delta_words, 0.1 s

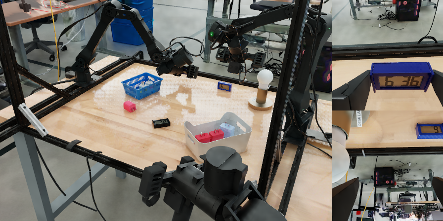R 303 480 1184, 35 71 61, -87 1 49, 80. L 87 586 1380, 45 40 80, 87 2 -50, 61. Camera 647, 0 50 86, 100 0 0

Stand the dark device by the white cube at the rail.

R tipaway 0 open 1 L down 14 tipaway 0 close 14
